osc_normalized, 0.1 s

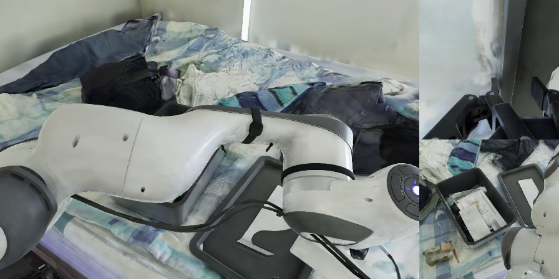R 615 -482 76, 28 22 -93, -5 97 22, 42. Camera 194 -504 657, 60 47 -65, 62 -79 0

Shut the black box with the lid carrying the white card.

[0.000, 0.000, 0.000, 0.000, 0.000, 0.000, 0.05]
